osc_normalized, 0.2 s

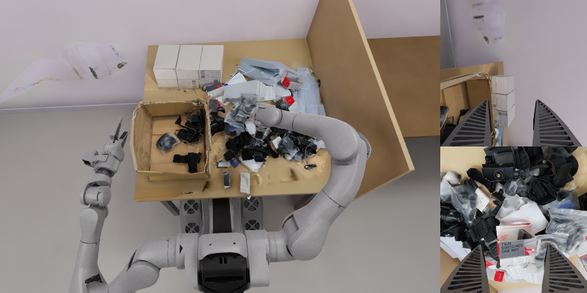R 607 -231 201, 47 -16 -87, 32 95 0, 111. L 514 402 354, 95 -7 -29, 29 -5 96, 79. Camera -46 -7 1330, 42 0 -91, -5 -100 -2

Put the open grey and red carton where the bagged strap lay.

[0.016, -0.005, -0.027, 0.000, 0.000, 0.000, -0.86, 0.000, 0.000, 0.000, 0.000, 0.000, 0.000, -0.34]
